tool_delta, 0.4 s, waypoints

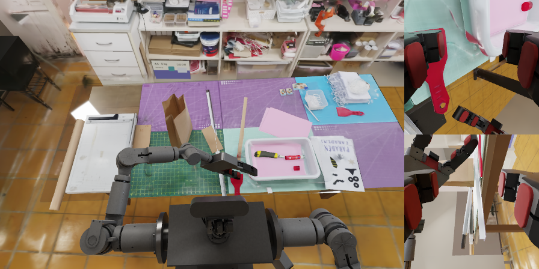R 228 1292 227, -52 0 85, -1 100 0, 106. L 227 1264 460, 73 69 -3, 67 -72 -15, 106. Camera 1325, -2 86 50, 100 2 0

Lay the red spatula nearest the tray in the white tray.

R497501500500500499500 L471502498500500500500
